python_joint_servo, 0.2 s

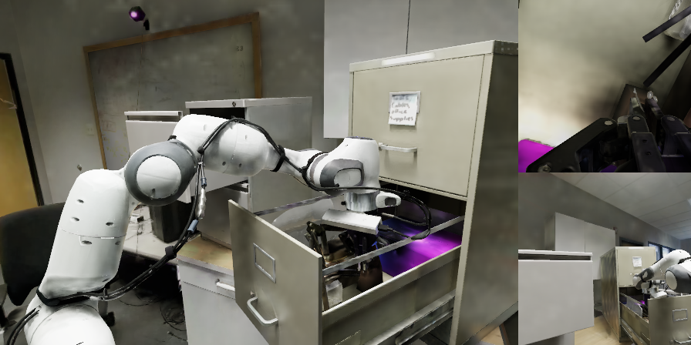R joints -13 22 -25 -90 8 113 -28, 562 -378 232, 3 -6 -100, 18 98 -5, 6. Camera -190 -546 674, 81 53 -23, 54 -84 -4
arm.servo_j([-0.220, 0.377, -0.433, -1.570, 0.132, 1.974, -0.488])
arm.gripper.move(0.006)

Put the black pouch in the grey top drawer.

arm.servo_j([-0.227, 0.384, -0.436, -1.517, 0.130, 1.925, -0.490])
arm.gripper.move(0.000)
